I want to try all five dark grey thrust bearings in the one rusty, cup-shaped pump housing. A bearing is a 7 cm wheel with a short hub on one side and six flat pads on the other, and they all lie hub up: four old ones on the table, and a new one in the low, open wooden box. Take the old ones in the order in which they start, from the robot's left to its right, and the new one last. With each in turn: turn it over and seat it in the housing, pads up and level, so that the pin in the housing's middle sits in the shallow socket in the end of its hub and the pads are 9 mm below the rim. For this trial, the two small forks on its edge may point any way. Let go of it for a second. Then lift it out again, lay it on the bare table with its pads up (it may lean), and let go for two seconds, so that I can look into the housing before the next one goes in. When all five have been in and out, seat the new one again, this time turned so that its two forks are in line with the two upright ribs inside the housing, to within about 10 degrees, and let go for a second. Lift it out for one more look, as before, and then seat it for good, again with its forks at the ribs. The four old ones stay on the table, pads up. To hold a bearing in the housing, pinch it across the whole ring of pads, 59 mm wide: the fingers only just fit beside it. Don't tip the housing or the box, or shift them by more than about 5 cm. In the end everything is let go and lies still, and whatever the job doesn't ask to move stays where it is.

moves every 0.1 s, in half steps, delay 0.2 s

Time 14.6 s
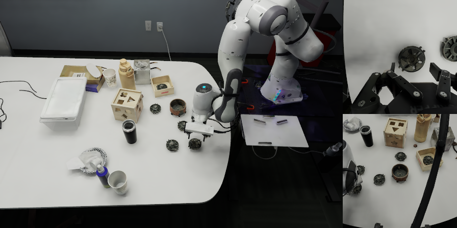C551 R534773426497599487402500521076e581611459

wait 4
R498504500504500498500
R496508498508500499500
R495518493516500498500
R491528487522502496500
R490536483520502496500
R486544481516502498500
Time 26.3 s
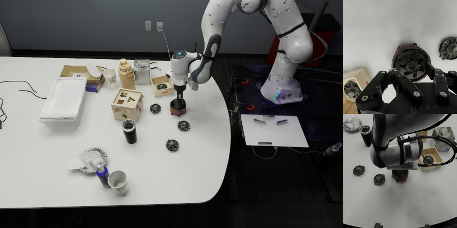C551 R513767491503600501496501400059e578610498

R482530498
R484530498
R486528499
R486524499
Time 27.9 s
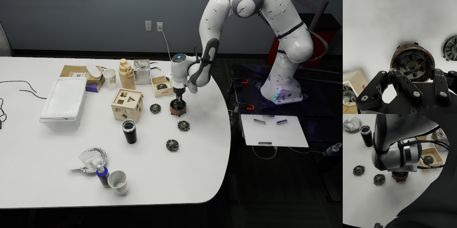C551 R512772491502600500496500400059e575614498

R492510499
R496506500
hold
hold
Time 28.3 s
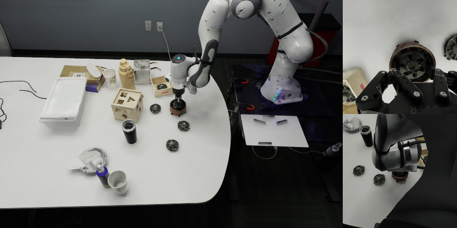C551 R511774490501600500497500400059e574615498

hold
R502496502
hold
hold
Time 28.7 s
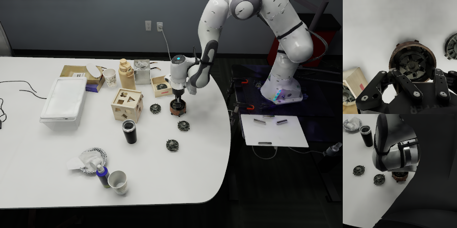C551 R511774490501600500496500400059e574616498

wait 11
R504500498
R504500498
R502502500
hold
R500502500
hold
R500504500
R500504498
R500506498
R500510498
R500512498
R500514500
R498516500
R498518500
R496520500
R496520500
R494522499
R494524499
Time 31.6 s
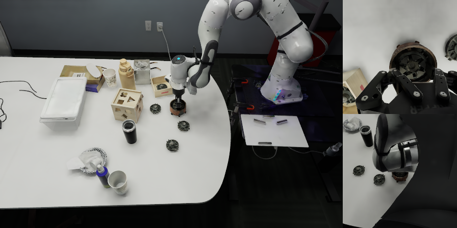C551 R511775491502600500496500400059e574616498

R494524499
R494524499
R494524499
R494524499
R494522499
R494516499
R500500500
hold
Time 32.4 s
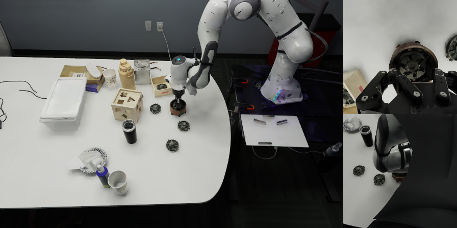C551 R511776491501600500496500400059e574617498

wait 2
R500500500500500500514
R500498500500500500511
R500498500500500500512
R500498500500500500507
R500498500500500500507
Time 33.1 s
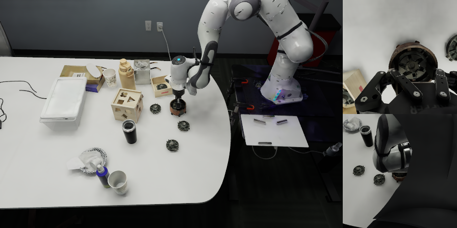C551 R511776491501600500496500400063e574617498

R500498500500500500507
R500498500500500500507
R500498500500500500507
R500498500500500500507
R500498500500500500507
R500498500500500500507
R500498500500500500507
R500498500500500500507
R500498500500500500507
R500500500500500500496
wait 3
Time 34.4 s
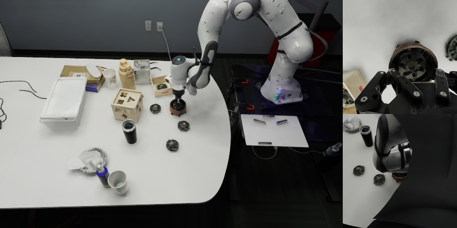C551 R511776491501600500496500400059e574617498

R500500500500500500460
R500500500500500500460
R500500500500500500460
hold
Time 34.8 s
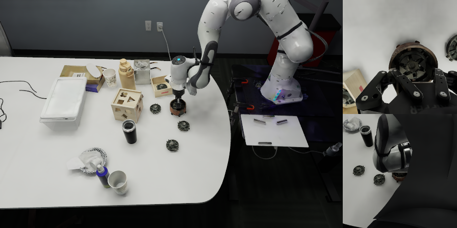C551 R511776491501600500496500400059e574616498

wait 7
R506482501
R510464499
R519420492
R528378485500496500490
R549382430500484498490
R570400382500474498490
R586438340500464496490
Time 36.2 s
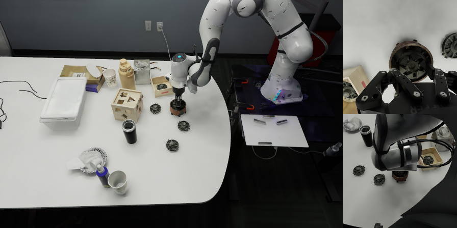C551 R511767488500600500498500400059e577611496

R594470320500460496490
R591490316502458498490
R580500319502458500490
R574506324500460502490
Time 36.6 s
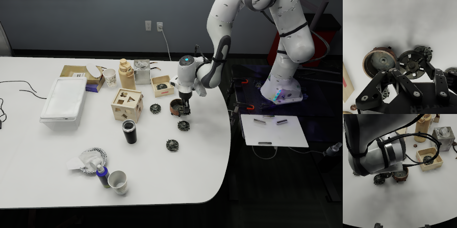C551 R523762463502600500518499402059e582604488

R567510326500460504490
R563518327500460504490
R562528325500460502490
R555540331500462502490
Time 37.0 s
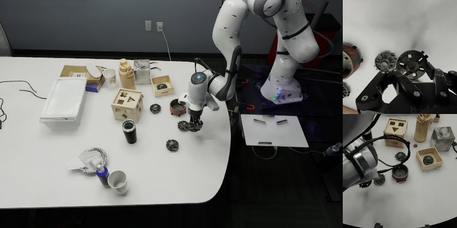C551 R534763436501600500538500408059e583604474

R547548334498464502490
R532558360498470502490
R522564384498474502490e488566416
R507560424500484502490e488560437
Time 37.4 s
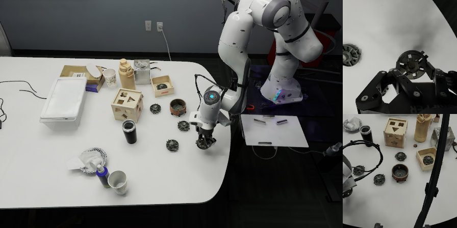C551 R545768412501600500555500417059e583609461

R495556451500490502490
R486538475
R483522484
R483508490
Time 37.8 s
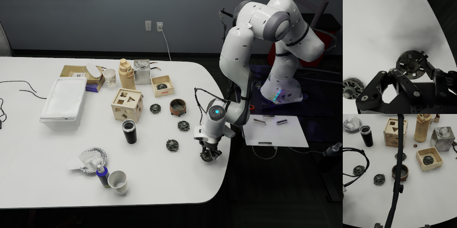C551 R548776404502600501561500421059e582615453

R487502491
R489504489
R491512489
R493516491
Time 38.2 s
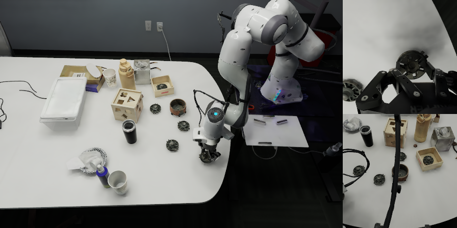C551 R547777404501600501560500420059e581617453

R495518491
R495514491
R495510491
R495504493
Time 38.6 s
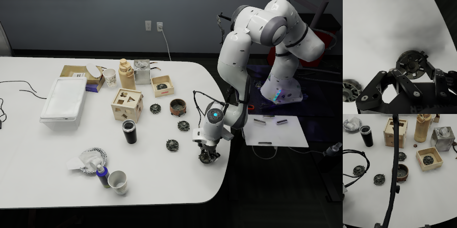C551 R547779403501600500560499420059e580618452

R495502493
R495502493
R495502493
R497502494
R498502496
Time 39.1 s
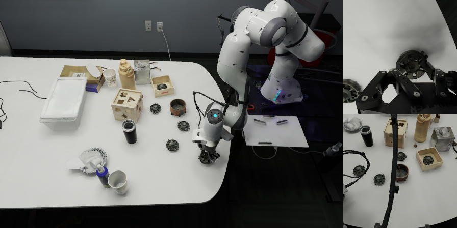C551 R546780403501600500561500421059e580619452

hold
hold
hold
hold
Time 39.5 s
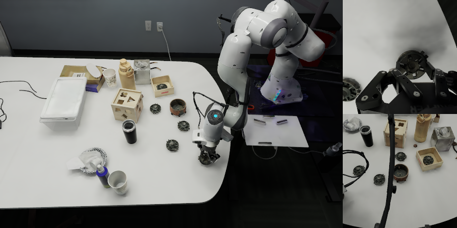C551 R546780402500600500561500421059e580619451

R500502500500500500518
R500502500500500500518
R500502500500500500518
R500502502500500500511
hold
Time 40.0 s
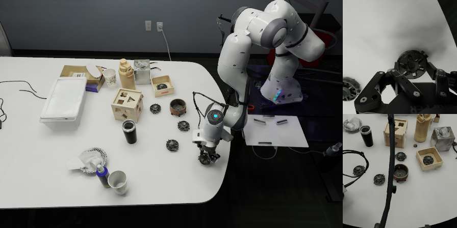C551 R546780402500600500561500421074e580619451

hold
hold
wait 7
R500484500502498500512
R498470502502496502512
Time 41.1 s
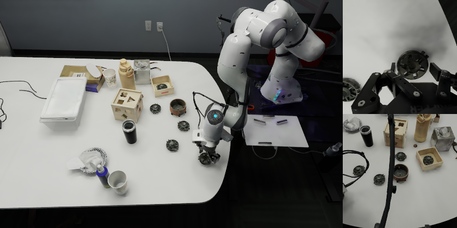C551 R546780402500600500561500421076e580619451

R483446506513480507509
R471424513525466511500
R453420524543448514500
R441422526555436517500
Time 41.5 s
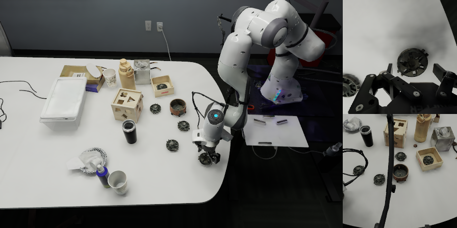C551 R544777402498600503567504426088e582617450

R431438527565430516500
R427456529571426513500
R425472529576428505500
R421486528578428502500
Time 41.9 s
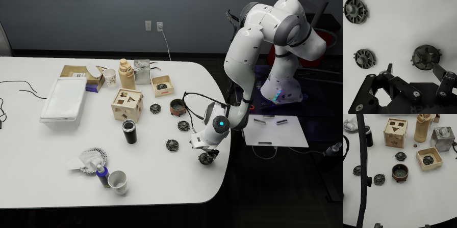C551 R535767405484595528586527458088e588614444

R419500528581432494500
R417510528583436490500
R415520530586442484500
R413524528588446481500
